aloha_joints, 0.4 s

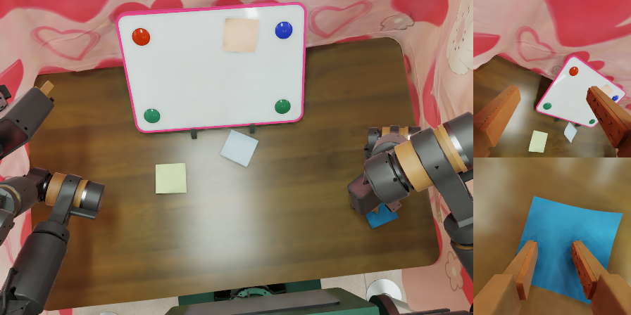R joints 20 117 69 100 27 44 134, 238 -337 17, -43 -26 -87, -52 86 0, 26. L joints -143 -99 111 -139 -6 143 -58, 480 346 372, 73 -19 -65, 21 -84 49, 53. Camera 199 24 1132, 17 -2 -98, -11 -99 0
[-2.502, -1.727, 1.941, -2.433, -0.113, 2.494, -1.005, 0.73, 0.350, 2.042, 1.208, 1.753, 0.473, 0.774, 2.346, 0.37]

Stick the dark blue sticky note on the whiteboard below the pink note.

[-2.502, -1.727, 1.941, -2.433, -0.113, 2.494, -1.005, 0.72, 0.354, 2.044, 1.216, 1.771, 0.481, 0.762, 2.349, 0.36]
